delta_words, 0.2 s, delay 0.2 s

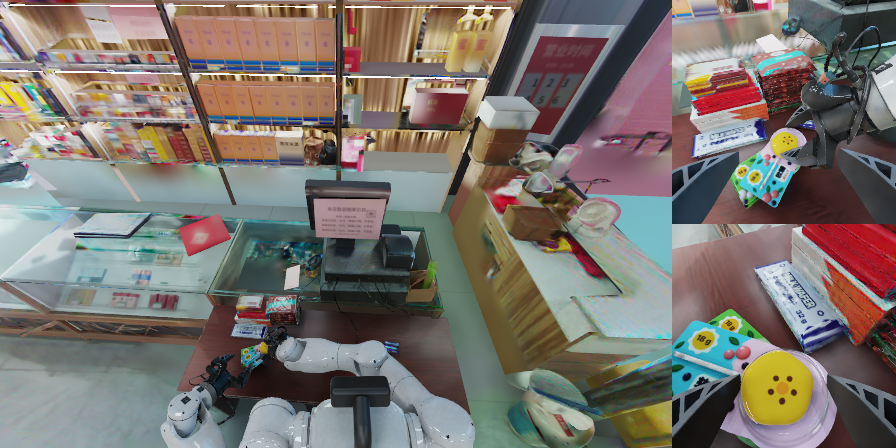R -307 1234 425, -61 71 36, 51 0 86, 67. L -361 1075 318, 31 59 75, 93 -1 -38, 90. Camera 1290, 0 72 70, 100 0 0

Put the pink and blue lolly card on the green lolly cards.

R up 1 tipaway 0 open 18
